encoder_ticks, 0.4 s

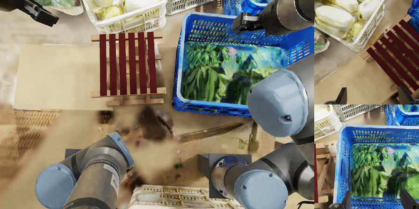R joints -61 -68 -119 -69 82 29, 425 -236 640, 28 -1 -96, -3 -100 0, 74. L joints -59 -74 -115 -68 76 66, 464 324 640, 30 -10 -95, -57 -81 -10, 76. Camera 146 12 1113, 15 0 -99, 3 -100 1
1352,1278,689,1265,2977,2381,74,1380,1205,735,1271,2917,2794,76

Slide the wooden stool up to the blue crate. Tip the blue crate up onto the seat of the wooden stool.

1410,999,714,1396,3043,2467,61,1250,891,794,1416,3029,3096,62
